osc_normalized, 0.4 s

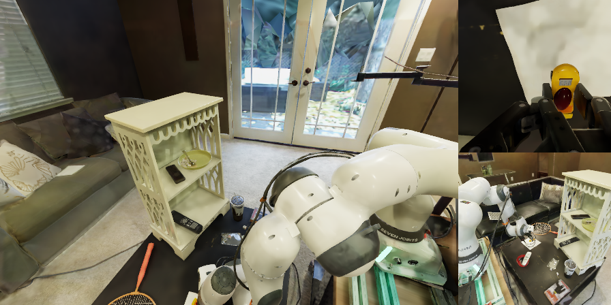R 529 329 69, 36 0 -93, 0 100 0, 27. Camera 255 544 967, 40 -76 -52, -89 -44 -4

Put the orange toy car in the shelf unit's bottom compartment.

[0.101, -0.269, 0.070, -0.018, 0.037, -0.045, 0.99]
